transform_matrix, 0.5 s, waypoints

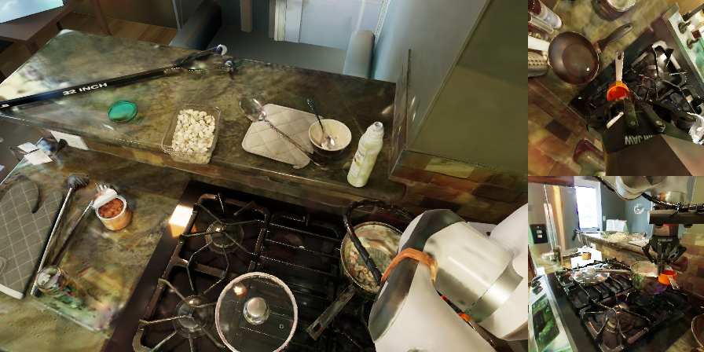R 509 -300 206, -2 -4 -100, -77 64 -1, 6. Camera 219 2 896, 57 17 -80, 30 -95 1
matrix: -0.637 -0.771 -0.022 0.509 -0.769 0.637 -0.041 -0.300 0.045 -0.009 -0.999 0.206; gripper: 0.006

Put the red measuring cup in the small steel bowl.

matrix: -0.640 -0.734 -0.227 0.403 -0.694 0.679 -0.239 -0.421 0.329 0.005 -0.944 0.196; gripper: 0.000
